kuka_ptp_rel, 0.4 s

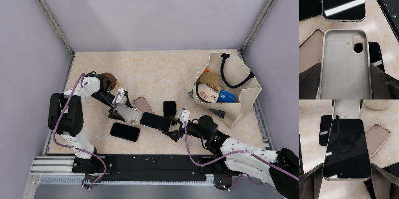R joints 46 50 7 34 -23 -6, 159 -53 138, 35 93 -14, 94 -35 3, 72. L joints -9 101 67 -77 59 113, 230 140 119, -32 -83 -46, -93 36 2, 75. Camera -163 -5 955, 49 4 -87, 1 -100 -4

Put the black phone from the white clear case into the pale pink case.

R: PTP_REL {A1 7.58, A2 6.86, A3 1.02, A4 5.00, A5 15.70, A6 2.99}
R: GRIP(59.9)
L: PTP_REL {A1 7.23, A2 -6.94, A3 0.22, A4 -1.50, A5 1.34, A6 -6.50}
L: GRIP(59.7)
